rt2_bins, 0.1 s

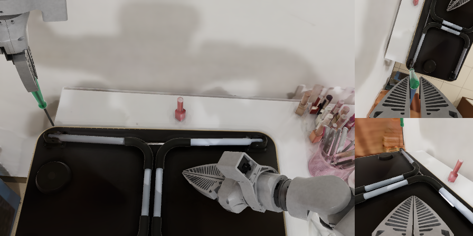R 374 21 25, 35 72 -61, 90 -44 0, 0. L 467 339 237, -12 6 -99, -94 -33 9, 23. Camera 38 26 856, 50 3 -86, 6 -100 0

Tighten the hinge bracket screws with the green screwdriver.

0 128 128 128 128 128 128 255 128 127 128 128 127 158 255
